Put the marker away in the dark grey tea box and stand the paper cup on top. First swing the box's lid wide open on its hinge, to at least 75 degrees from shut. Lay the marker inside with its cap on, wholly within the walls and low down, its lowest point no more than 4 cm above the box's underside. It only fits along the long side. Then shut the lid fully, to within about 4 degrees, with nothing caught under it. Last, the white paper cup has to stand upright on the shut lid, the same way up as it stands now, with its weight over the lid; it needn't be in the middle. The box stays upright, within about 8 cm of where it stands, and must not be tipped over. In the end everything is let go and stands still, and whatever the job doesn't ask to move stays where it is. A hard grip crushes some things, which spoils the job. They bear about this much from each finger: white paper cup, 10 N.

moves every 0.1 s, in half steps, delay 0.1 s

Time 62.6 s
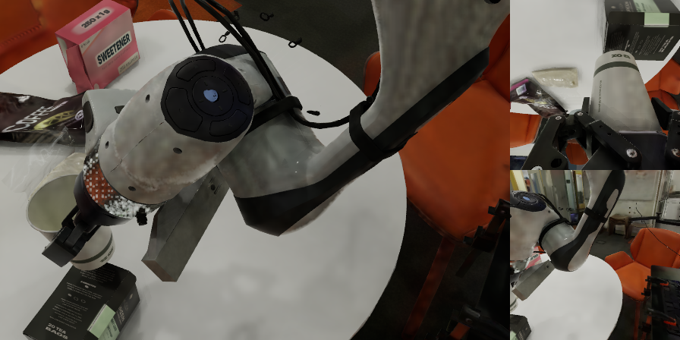C552 R442642332446582520462497407080e571531320

R467528457500486493500
R475530464501488492500
R480530470501490492500
R485530474501492492500
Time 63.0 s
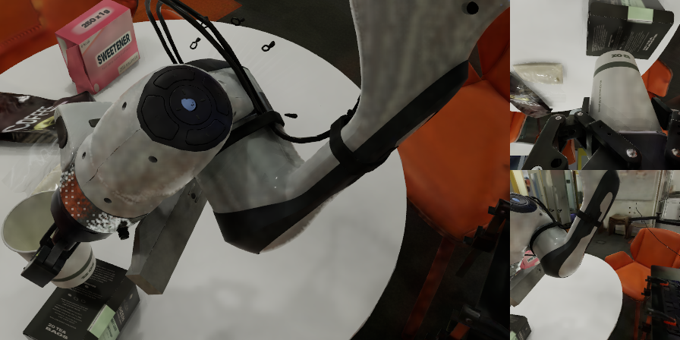C552 R437643326444582516469497405080e569534321

R487530477501494492500
R490528477501494492500
R491528479500494490500
R493528478498494491500
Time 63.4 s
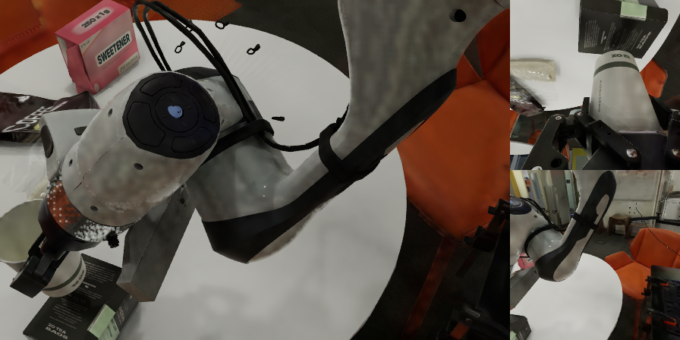C552 R434643323444582514472497404080e568535321

R497528482498496491500
R500530487500498493500
R503530490501498492500
R506530491501498492500
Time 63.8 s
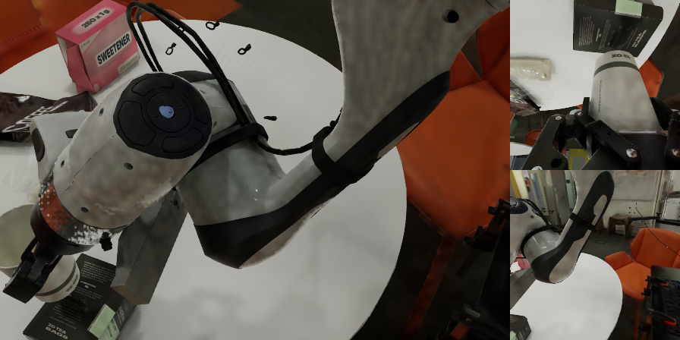C552 R433643322444582513474497403080e567536322

R506528491501498492500
R506528491501498492500
R506524491500500493500
R502516493
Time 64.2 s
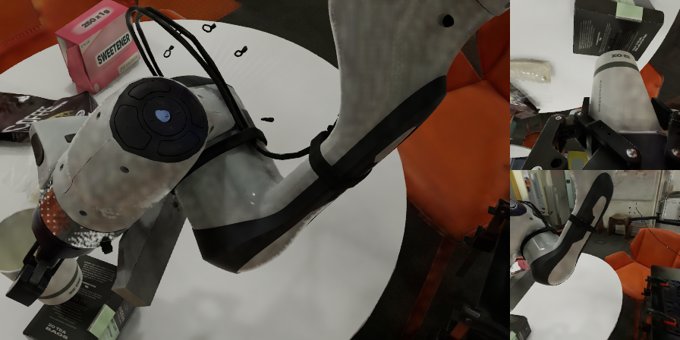C552 R433645321445583512475498403080e566537322

R499508496
hold
hold
hold
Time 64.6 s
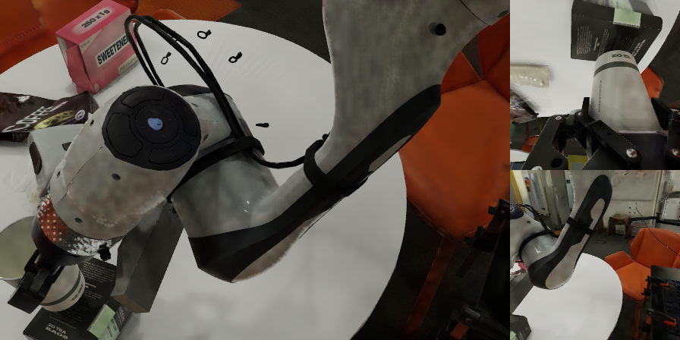C552 R433647320447584512475498403080e566538321

hold
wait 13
R503512500
R504526502
R504540502
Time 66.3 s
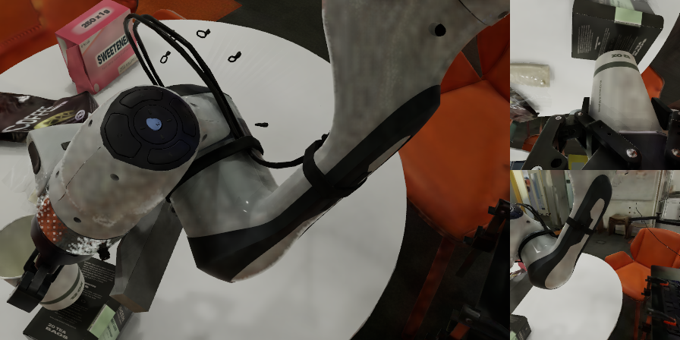C552 R433647321447584513474499403080e565538321

R506550501
R509546496
R511538491
R514528489
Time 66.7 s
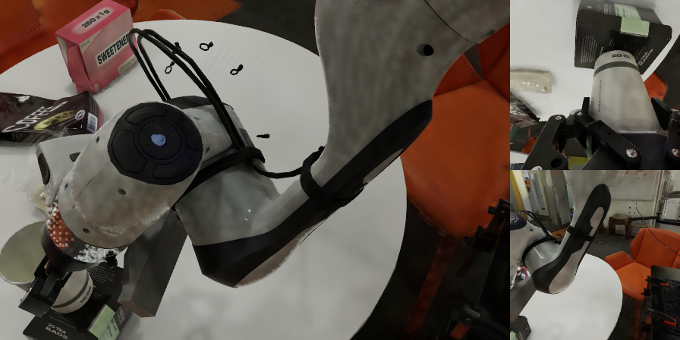C552 R435652322448584513474499403080e564540320

R519522488
R520518490
R521518491
R517514492
